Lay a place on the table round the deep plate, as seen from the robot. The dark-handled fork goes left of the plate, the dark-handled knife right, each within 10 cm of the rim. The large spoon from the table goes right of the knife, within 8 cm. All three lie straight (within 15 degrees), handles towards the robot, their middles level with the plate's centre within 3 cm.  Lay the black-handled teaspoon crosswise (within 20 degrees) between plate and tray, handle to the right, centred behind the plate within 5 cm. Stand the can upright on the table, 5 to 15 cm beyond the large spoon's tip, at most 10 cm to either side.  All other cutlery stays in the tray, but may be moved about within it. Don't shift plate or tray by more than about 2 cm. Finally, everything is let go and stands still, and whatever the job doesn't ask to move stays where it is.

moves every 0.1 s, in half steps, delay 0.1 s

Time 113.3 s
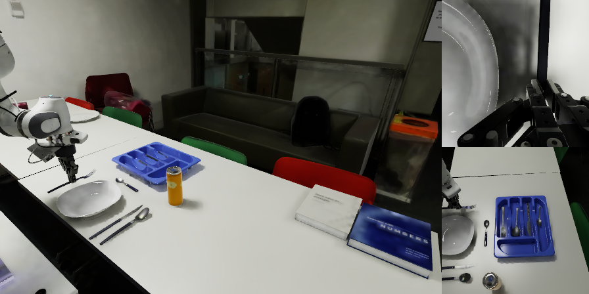C525 R351648471501600498420501560011e334492405

R497538494504494503490
R499524496504494503490
R498512498
R500506500
R498504500502496502521
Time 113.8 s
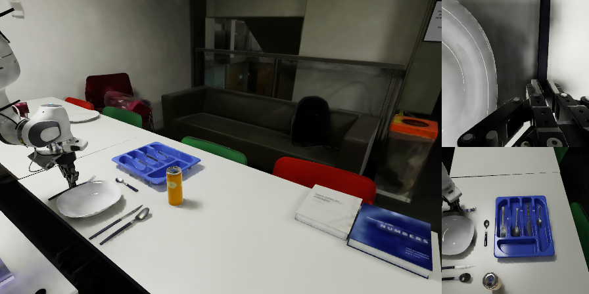C525 R351654470501600499419501559011e335495410

R498502498502496502521
R498502498502496502521
R499502496502496502512
R499502496
R499502496
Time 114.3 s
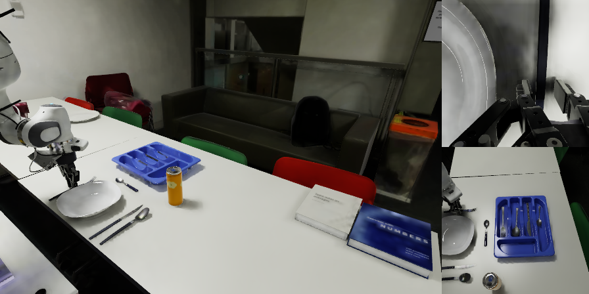C525 R351654470500600499418501558032e335495410

R499502496
R499500496
R499500496
hold
hold
